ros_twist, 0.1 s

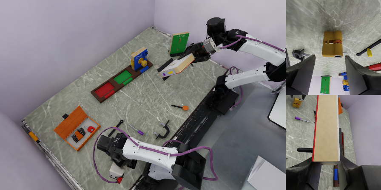R 198 -106 328, 23 95 -21, 78 -5 63, 30. L 163 292 80, 6 -17 -98, 91 41 -2, 61. Camera -47 446 939, 36 -41 -84, -75 -67 0

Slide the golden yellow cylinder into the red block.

right_twist: {linear: {x: 0.000, y: 0.000, z: 0.000}, angular: {x: 0.00, y: 0.00, z: 0.00}}
right_gripper: {position: 0.000}
left_twist: {linear: {x: 0.011, y: -0.013, z: -0.034}, angular: {x: 0.01, y: 0.02, z: -0.06}}
left_gripper: {position: 0.061}
